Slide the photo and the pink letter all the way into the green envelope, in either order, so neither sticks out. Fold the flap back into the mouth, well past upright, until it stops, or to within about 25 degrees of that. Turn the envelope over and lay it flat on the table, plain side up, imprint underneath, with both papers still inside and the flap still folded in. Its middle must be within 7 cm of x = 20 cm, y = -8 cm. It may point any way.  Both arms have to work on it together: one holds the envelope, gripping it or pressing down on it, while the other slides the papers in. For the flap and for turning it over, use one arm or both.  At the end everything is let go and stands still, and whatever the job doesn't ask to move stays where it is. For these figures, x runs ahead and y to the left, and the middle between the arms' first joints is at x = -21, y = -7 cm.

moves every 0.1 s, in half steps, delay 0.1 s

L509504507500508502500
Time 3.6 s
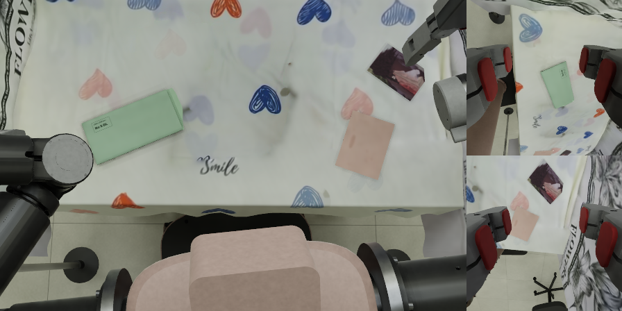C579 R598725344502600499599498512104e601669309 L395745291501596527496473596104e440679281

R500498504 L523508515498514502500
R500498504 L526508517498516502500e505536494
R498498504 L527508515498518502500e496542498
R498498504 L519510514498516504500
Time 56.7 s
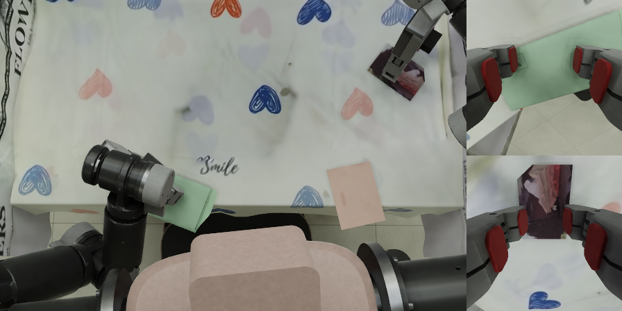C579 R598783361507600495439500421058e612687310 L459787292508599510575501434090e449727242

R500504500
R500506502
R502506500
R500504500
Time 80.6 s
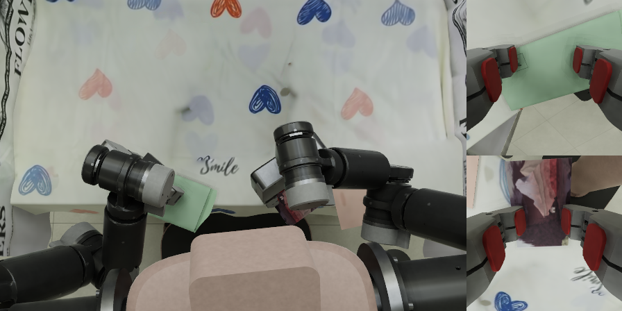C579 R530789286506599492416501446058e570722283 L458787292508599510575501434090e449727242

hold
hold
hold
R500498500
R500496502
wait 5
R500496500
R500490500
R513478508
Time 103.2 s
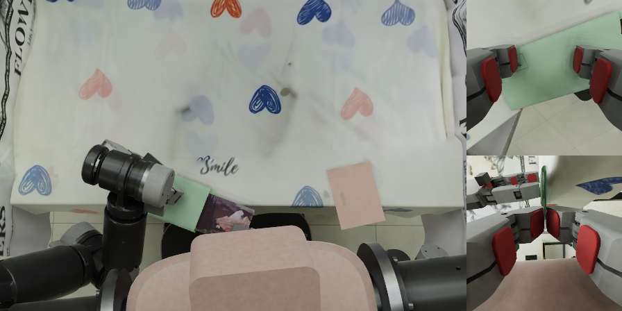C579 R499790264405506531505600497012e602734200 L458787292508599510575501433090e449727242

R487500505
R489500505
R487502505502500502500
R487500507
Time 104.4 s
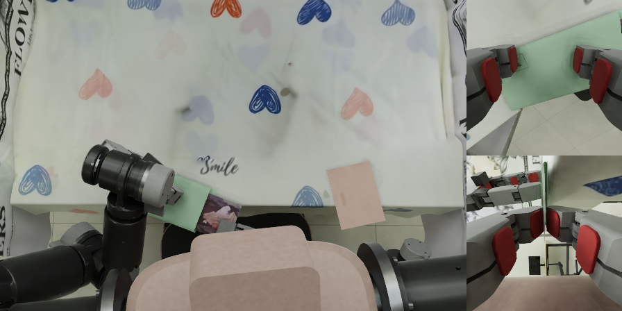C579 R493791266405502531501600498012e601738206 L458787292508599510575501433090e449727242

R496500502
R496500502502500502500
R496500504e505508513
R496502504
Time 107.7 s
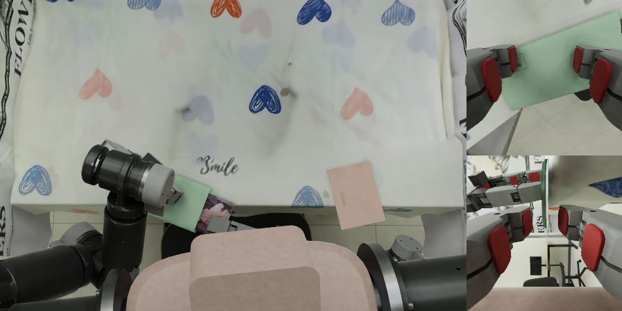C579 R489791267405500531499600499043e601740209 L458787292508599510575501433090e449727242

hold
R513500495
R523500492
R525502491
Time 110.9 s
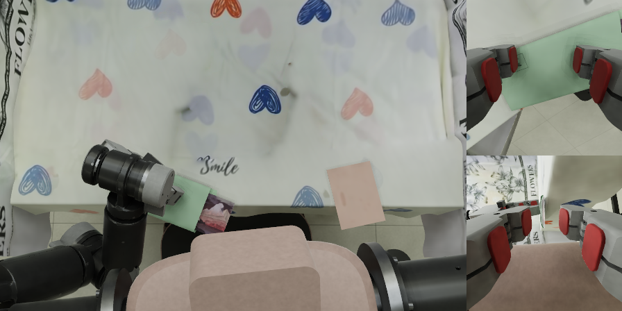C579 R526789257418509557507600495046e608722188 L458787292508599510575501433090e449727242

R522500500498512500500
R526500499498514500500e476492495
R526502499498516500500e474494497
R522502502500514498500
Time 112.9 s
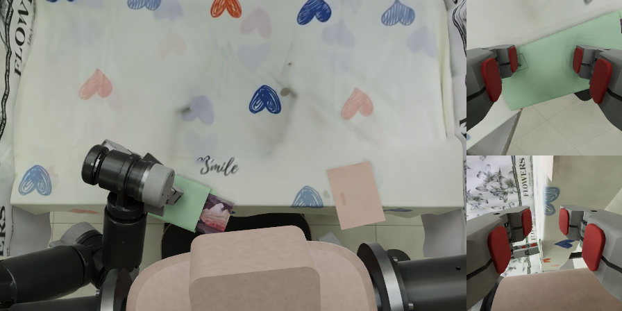C579 R553790259450512585505599488045e601721188 L458787292508599510575501433090e449727242

R526502503498510500500
R526502503500510500500
R524500503500508500500
R524502505498508500500
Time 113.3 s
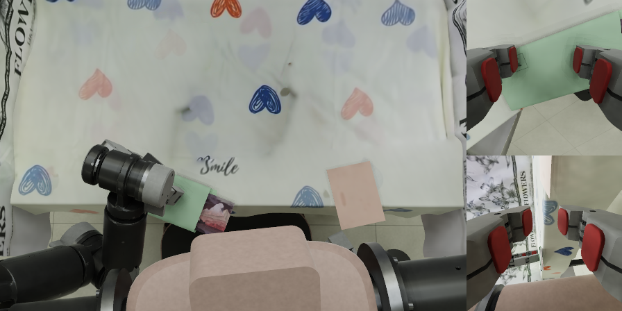C579 R559790260456513589504599487045e601722189 L458787292508599510575501433090e449727242

R524500503500508498500
R522500502500508500500
R520502502498508500500
R518502502498506500500
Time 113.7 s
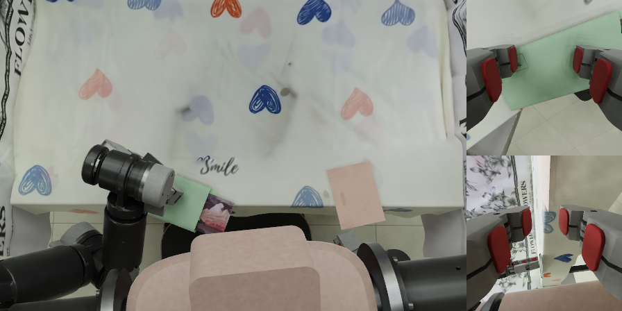C579 R564790260462514591504599487046e601722189 L458787292508599510575501433090e449727242

R516500502500506500500
R512500501
R510500501500504500500
R512500501
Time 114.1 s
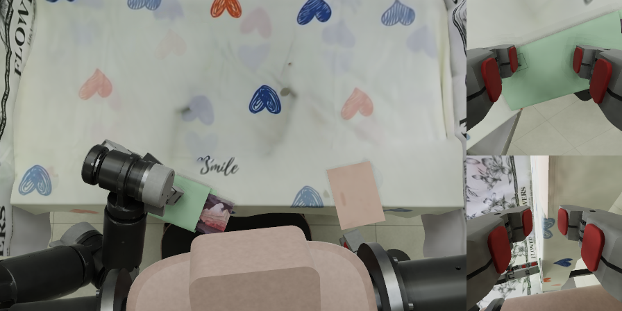C579 R567790260465514593503599486044e601723190 L458787292508599510575501433090e449727242

R512502501500504500500
R510500501
R508500501498504500500e490498499
R508500501
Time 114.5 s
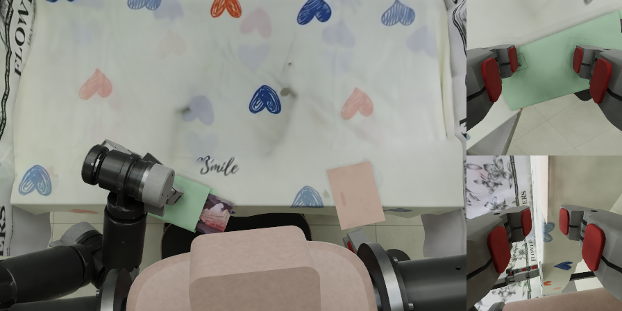C579 R569790261468514594503599486047e601723190 L458787292508599510575501433090e449727242

R506500501
R506500501500502500500
R506502501e501508506
R506502501500502500500
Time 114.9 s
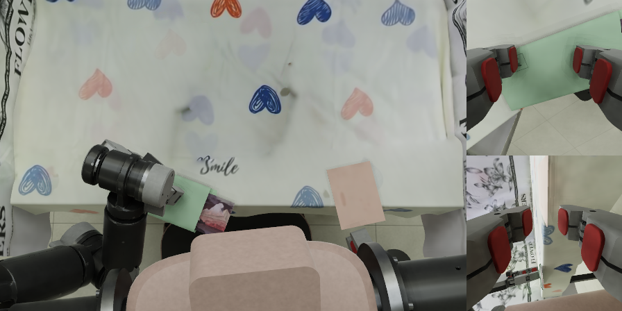C579 R570790261469515594503599485043e600722190 L458787292508599510575501433090e449727242

R506500501
R504500500500502500500
R504500500
R504500500500502500500
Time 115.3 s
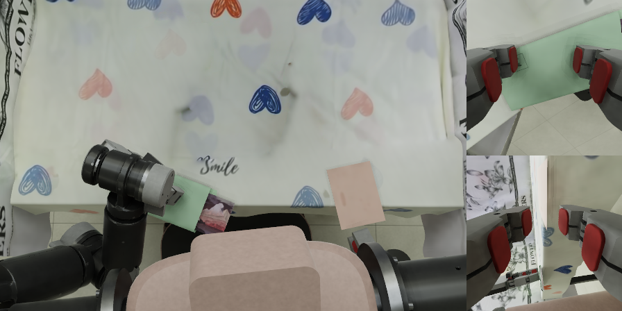C579 R571790261470515594503599485047e600723190 L458787292508599510575501433090e449727242

R506500501
R506500501500502500500
R504500500
R504502500
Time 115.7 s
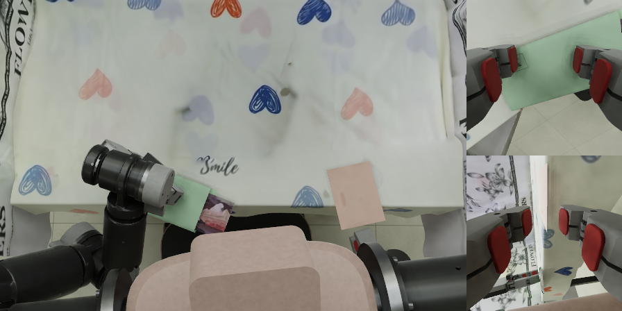C579 R572790261471515595502599485045e600723190 L458787292508599510575501433090e449727242

R504500500500502500500
R504500500
hold
hold
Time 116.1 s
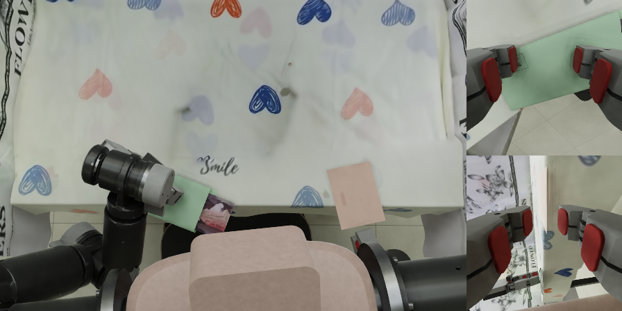C579 R573790261472515595502599485044e601724191 L458787292508599510575501433090e449727242

hold
hold
hold
hold
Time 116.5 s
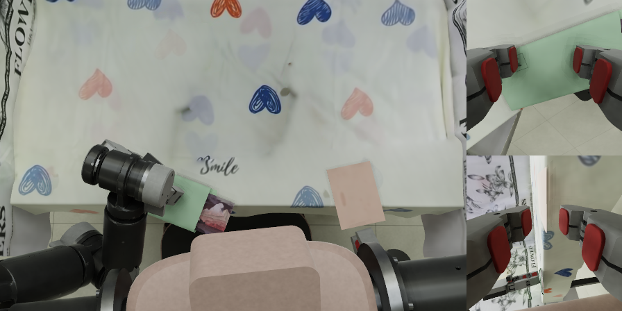C579 R573790261472515595502599485046e600723191 L458787292508599510575501433090e449727242

R497498510500502498496
R494496517502502496500
R494496519504502498500
R496500520504500502500
R496502516504500502500
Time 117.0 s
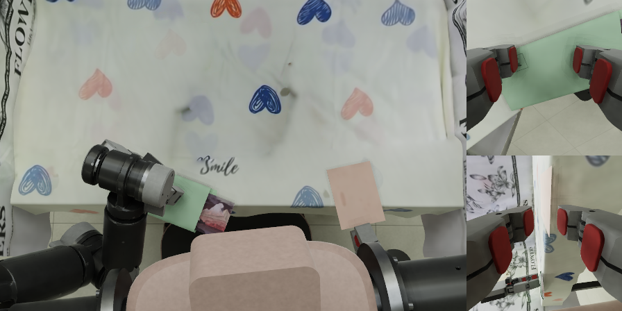C579 R572790265473512596503599488040e599724191 L458787292508599510575501433090e449727242

R496502514
R496502516504500500500
R494500515e512520519
R497500512
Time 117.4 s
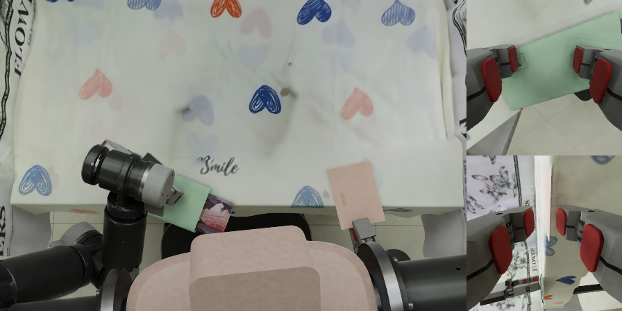C579 R572790269474510596503599490038e600727194 L458787292508599510575501433090e449727242

R497500508504500502500e508516517
R497502510e515526526
R499502512e503508510
R497500508502500500500
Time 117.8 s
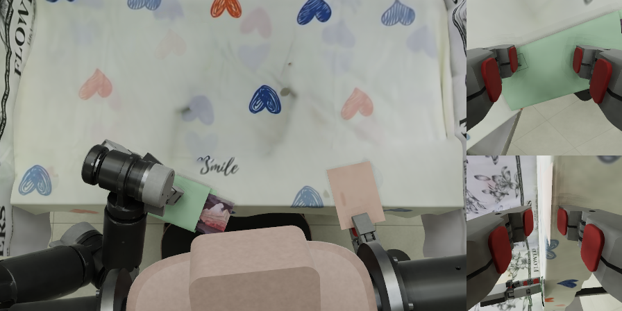C579 R571790271473508596502600492042e601729197 L458787292508599510575501433090e449727242

R497500508e510518521
R499502508
Re507508511
Re507510511
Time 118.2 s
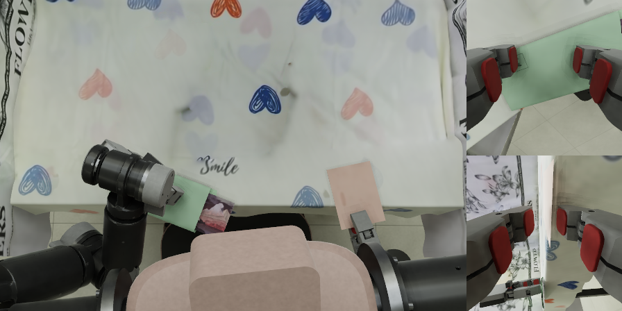C579 R571790272474507596502600493038e601730198 L458787292508599510575501433090e449727242

R498500500500500500495e505510513
R498500500502500500495e505510513
R500500500500500500495e505510513
R502500502500500502495
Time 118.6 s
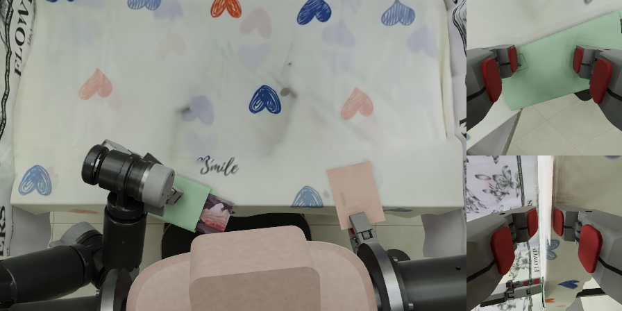C579 R571791272474507596502600493019e602731198 L458787292508599510575501433090e449727242

R500498498500500500495
R498500500500500500495
R500500500500500500496
R500500500500500500495
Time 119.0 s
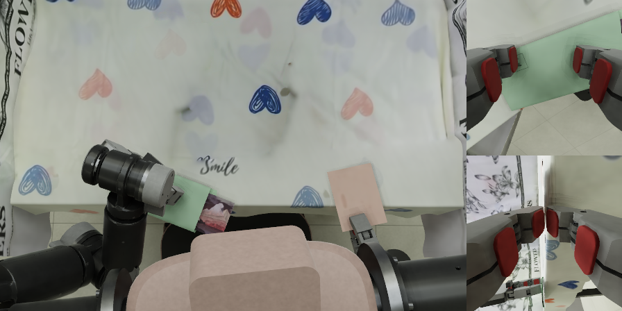C579 R571791272474508596502600493008e602730198 L458787292508599510575501433090e449727242

R500498500500500500506
R500500500500500500505
Re507508509
hold
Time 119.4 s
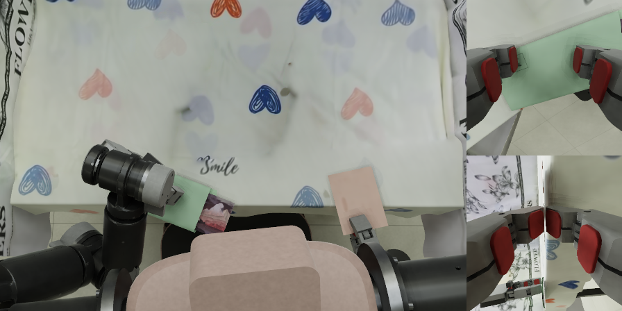C579 R571791272474507596502600493003e601730198 L458787292508599510575501433090e449727242

R500500500500500500506
R500500500500500500505
hold
R500500500500500500506
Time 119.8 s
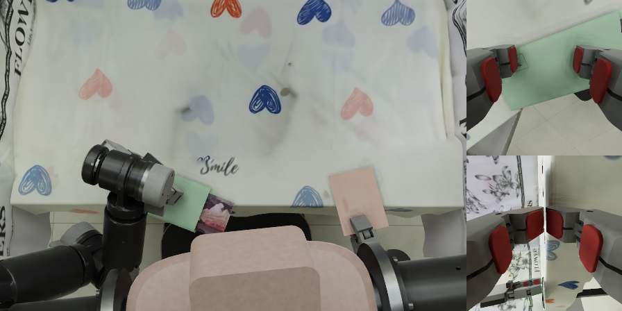C579 R570790272474507596502600493005e602730198 L458787292508599510575501433090e449727242

hold
R500500500500500500505
R500500500500500500505
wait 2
R500494500
R500488500
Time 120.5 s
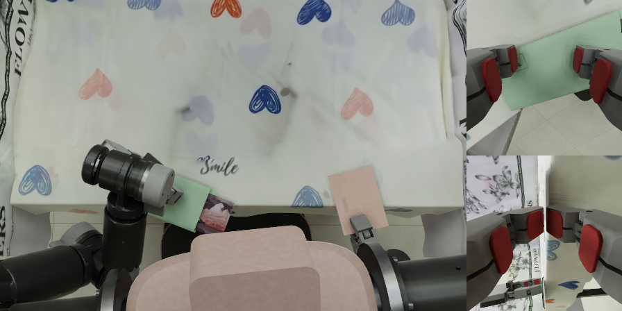C579 R571790272473507596502600493006e600729196 L458787292508599510575501433090e449727242

R500482498
R500480500
R500488500
hold
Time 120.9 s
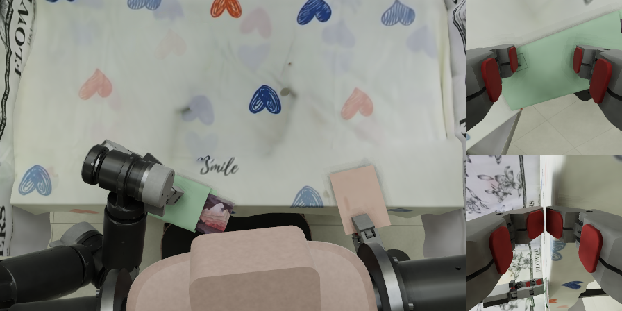C579 R571787272474507596502600493006e596724191 L458787292508599510575501433090e449727242

hold
hold
R488488499
R474478497
R470478495
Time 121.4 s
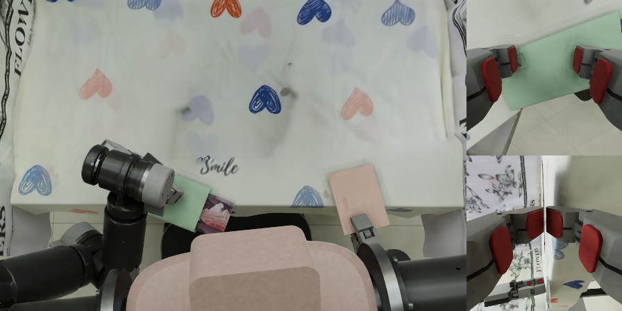C579 R568784272473507596502600493006e594721190 L458787292508599510575501433090e449727242

R468480494
R470486497500494500500
R472494497500488500500
R474496497500488500500
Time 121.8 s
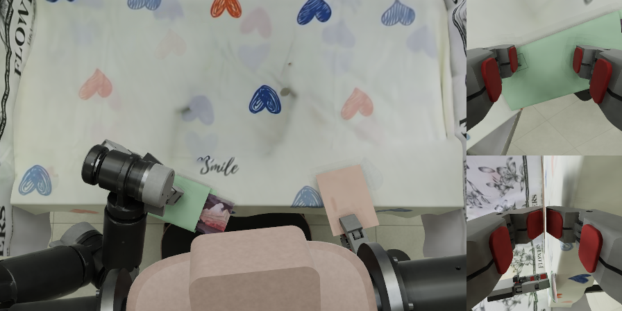C579 R561781271469507595502600493006e589717187 L458787292508599510575501433090e449727242

R486496498500494500500
R486498498500492500500
R476500497498488500500e511490489
R472498497498488498500
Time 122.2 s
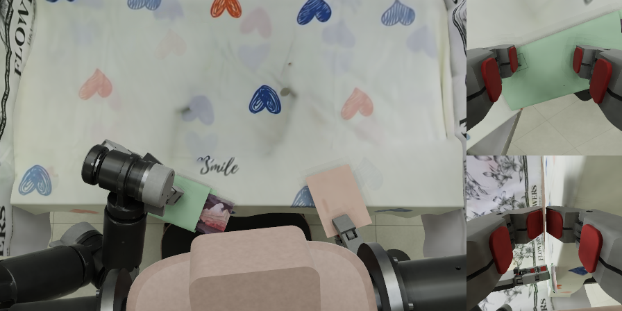C579 R557781271462508592503600493006e590716186 L458787292508599510575501433090e449727242

R480498498500492500500
R482498498500492500500
R476498497500490500500
R474500497500488500500
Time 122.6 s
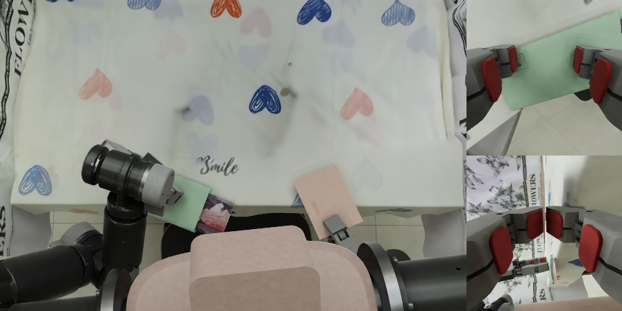C579 R552781270456508589503600493006e591714185 L458787292508599510575501433090e449727242

R480500498500492500500
R482498498500492500500
R476500497498490500500
R472498497500488498500
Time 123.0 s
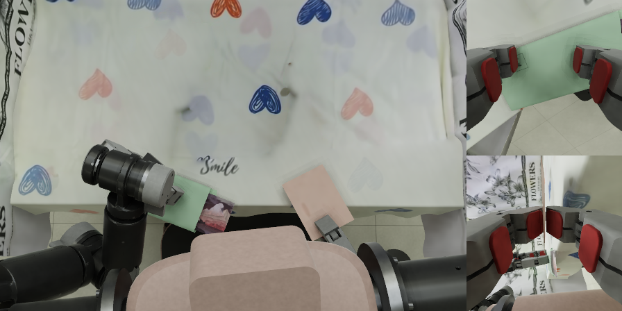C579 R547781269449509586504600492006e592714184 L458787292508599510575501433090e449727242

R482498498500492500500e513496493
R482498500500492500500e515496494
R474500497500488500500
R474500497498488500500
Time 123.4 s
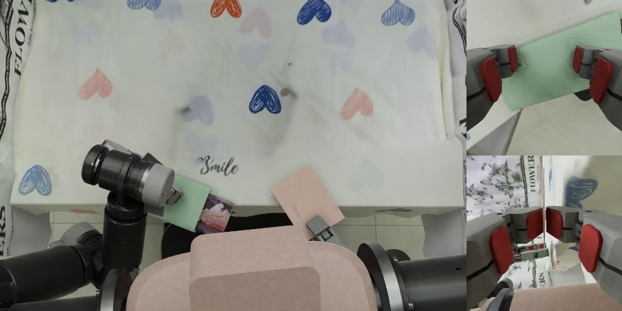C579 R542780269443509582504600492006e593713183 L458787292508599510575501433090e449727242

R482498498498492500500
R480498496500492500500
R474500495500488500500
R474500497500486500500
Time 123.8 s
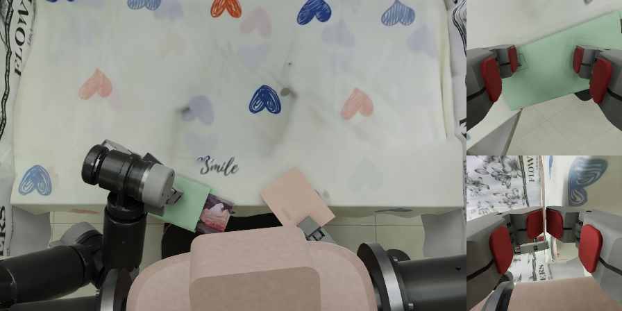C579 R537780268437509577505600492006e595713182 L458787292508599510575501433090e449727242

R474500497500484498500
R474500497500484498500
R482500496500488498500
R482500496500486498500
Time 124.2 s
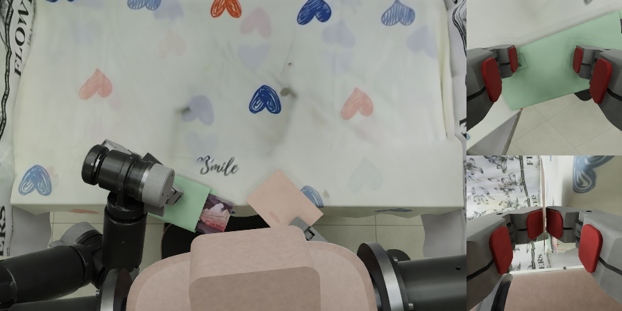C579 R532780268429510569507599492006e597713182 L458787292508599510575501433090e449727242

R476502495498482500500
R474502495500480498500
R475502493500480498500
R475502493500480498500
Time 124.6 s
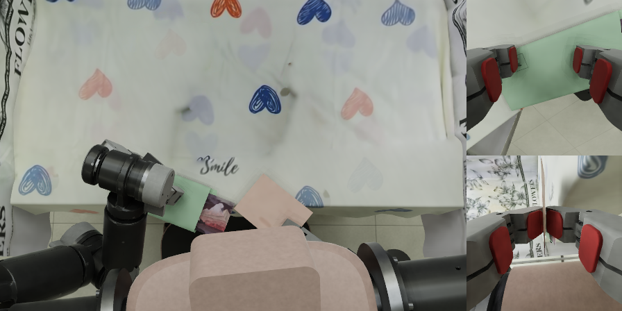C579 R526781266419512558509599492006e601715183 L458787292508599510575501433090e449727242

R476502495500480498500
R486500498500488500500
R486500496500488498500
R482502496500486498500
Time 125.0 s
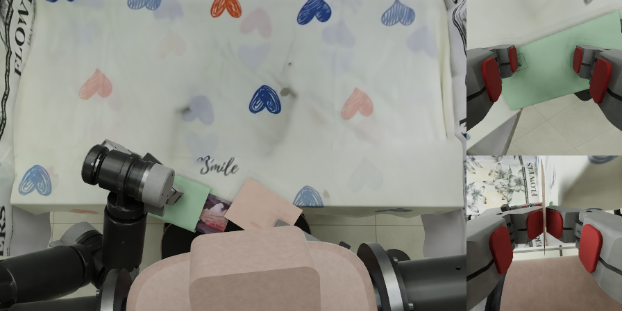C579 R522782265413513548511599492006e605718185 L458787292508599510575501433090e449727242

R484500496500488500500
R486500496500488500500e495514511
R486500498500488498500e491516513
R488502503500490498500
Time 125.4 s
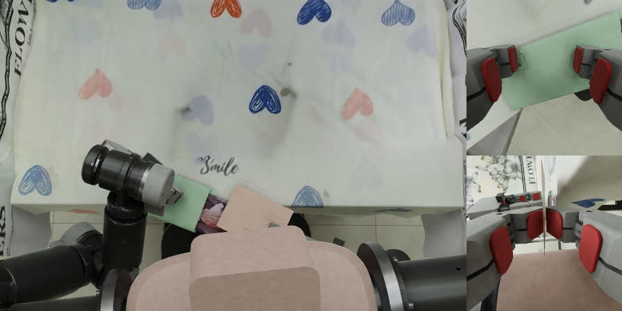C579 R519782264409514539512599493006e607721187 L458787292508599510575501433090e449727242

R488500499500492500500
R490500497500492500500
R490500497500492498500
R490500499500492498500
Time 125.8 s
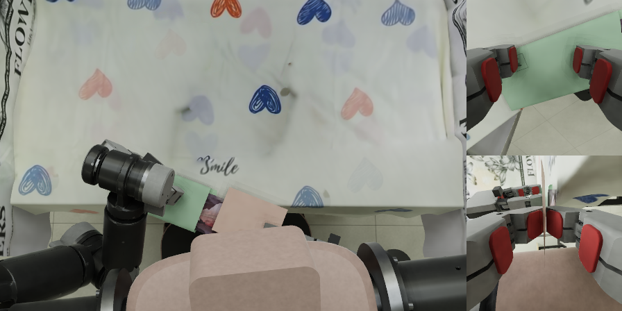C579 R516782263407515533513599494006e607724189 L458787292508599510575501433090e449727242

R492500499500494500500e493512511
R494500499500494500500e491510511
R494502501
R494500501502496500500
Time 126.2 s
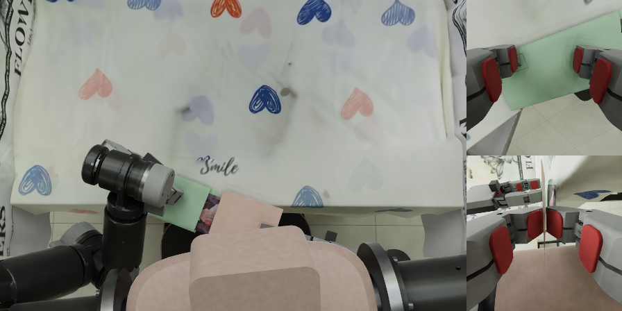C579 R515783263406515529514599494006e607726191 L458787292508599510575501433090e449727242

R496500500
R496500500500496500500
R496500500
R496500500500496500500
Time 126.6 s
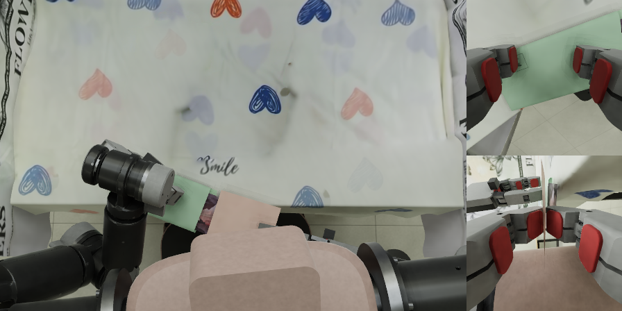C579 R514783263405515527514599495006e607727192 L458787292508599510575501433090e449727242

R494500497
R494500499500496498500
R496500500
R496500500500496500500
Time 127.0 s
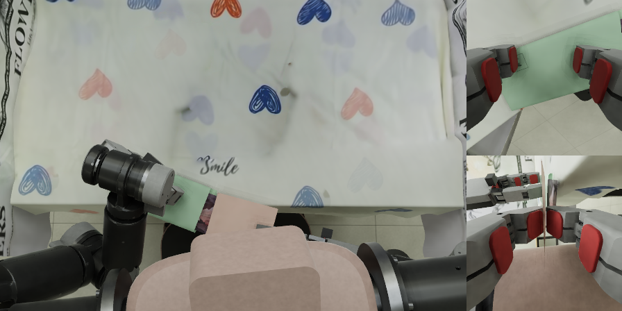C579 R513783263404515524515599495006e608728193 L458787292508599510575501433090e449727242

R496500500
R496502500500496500500
R496502498
R496500500e489504505
